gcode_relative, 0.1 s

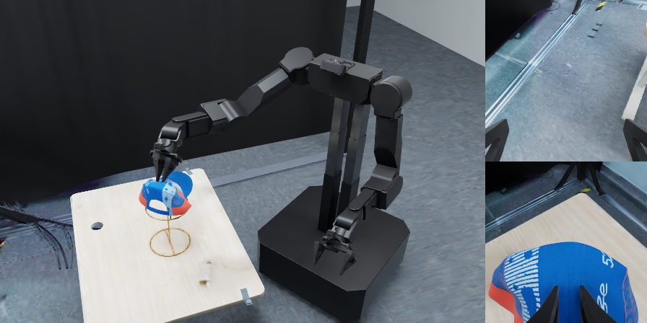R 835 -287 309, 71 32 -63, 41 -91 0, 17. L 603 275 61, 83 10 -54, 2 -99 -15, 99. Base. Camera 1699 778 1302, -64 -52 -56, -63 78 0

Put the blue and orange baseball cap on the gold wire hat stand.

T1 G91 G1 X0.1 Y-0.1 Z-0.6 A0.0 B0.1 C-0.2 S33.4
T2 G91 G1 X0.0 Y0.0 Z0.0 A0.0 B0.0 C0.0 S99.4
